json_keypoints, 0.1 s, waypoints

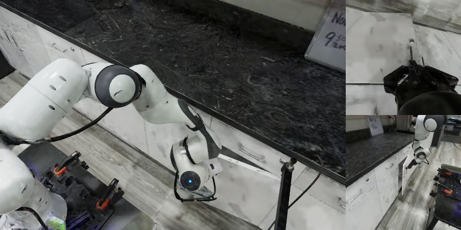R 560 -296 -264, 65 10 -76, -16 99 -1, 9. Camera 0 -492 790, 53 35 -77, 56 -83 0
{"arm": {"points": [482.8, -308.1, -172.9, 562.7, -310.5, -263.5, 558.1, -281.8, -263.7]}}

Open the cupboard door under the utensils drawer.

{"arm": {"points": [426.5, -334.7, -162.5, 498.3, -327.1, -258.8, 493.4, -307.7, -258.9]}}
